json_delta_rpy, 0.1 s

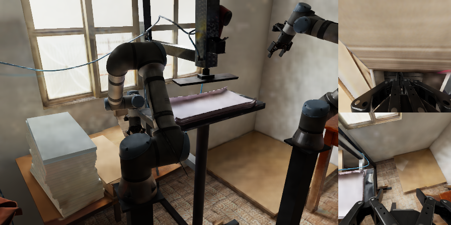R 374 -528 561, 44 1 -90, -1 -100 -1, 88. L 561 314 56, -25 5 -97, 10 -99 -8, 7. Camera -769 673 824, 85 -37 -38, -40 -92 0

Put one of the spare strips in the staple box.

{"left": {"position": {"x": -0.1, "y": -0.2, "z": -0.7}, "rotation": {"roll": 0.1, "pitch": 0.1, "yaw": 0.1}, "grip": 0.03}}
